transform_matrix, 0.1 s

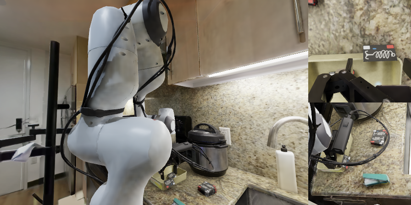R 337 200 64, 1 -1 -100, -100 5 -1, 78. Camera -100 -287 404, 59 80 6, 81 -59 -4
matrix: -0.054 -0.998 0.014 0.337 -0.998 0.054 -0.009 0.200 0.008 -0.015 -1.000 0.064; gripper: 0.078

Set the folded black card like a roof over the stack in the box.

matrix: -0.017 -1.000 0.000 0.331 -1.000 0.017 0.002 0.200 -0.002 0.000 -1.000 0.057; gripper: 0.079
